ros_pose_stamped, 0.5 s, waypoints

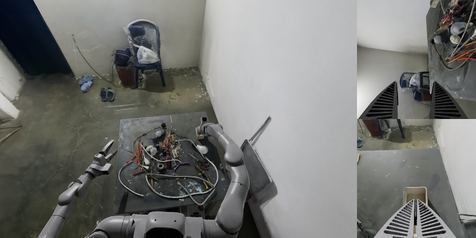R 784 -204 63, 56 7 -82, 13 -99 0, 2. L 508 411 222, 94 -27 -22, -25 -6 -97, 79. Camera -83 -39 1281, 63 1 -78, 4 -100 1
right_pose: {position: {x: 0.7844, y: -0.2038, z: 0.0634}, orientation: {x: -0.953, y: -0.060, z: -0.297, w: 0.021}}
right_gripper: {position: 0.0022}
left_pose: {position: {x: 0.5082, y: 0.4107, z: 0.2215}, orientation: {x: -0.508, y: 0.594, z: -0.521, w: 0.342}}
left_gripper: {position: 0.0788}

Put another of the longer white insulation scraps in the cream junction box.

right_pose: {position: {x: 0.7866, y: -0.2032, z: 0.0537}, orientation: {x: -0.951, y: -0.063, z: -0.302, w: 0.017}}
right_gripper: {position: 0.0172}
left_pose: {position: {x: 0.5080, y: 0.4108, z: 0.2214}, orientation: {x: -0.508, y: 0.594, z: -0.521, w: 0.342}}
left_gripper: {position: 0.0802}
